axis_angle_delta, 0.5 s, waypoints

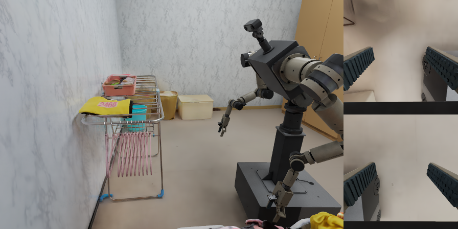R 371 -425 -267, 23 -2 -97, 2 -100 2, 76. L 288 426 -320, 23 0 -97, -3 -100 0, 76. Base. Head 0 39. Camera 796 1253 534, 0 -94 -34, -100 0 0

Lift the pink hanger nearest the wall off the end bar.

right position: 0.0 0.0 0.0
base: 2.3 1.1 -0.7
